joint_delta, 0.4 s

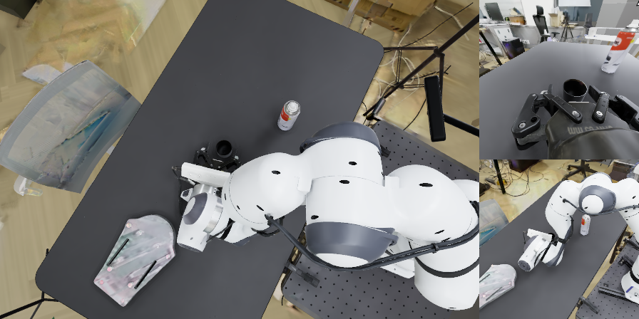R joints 11 47 17 -112 -83 97 -22, 562 31 43, 32 -88 -36, -94 -33 -2, 87. Camera 382 203 973, 11 -17 -98, -84 -55 0

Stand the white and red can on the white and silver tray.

R454360516380575506475501
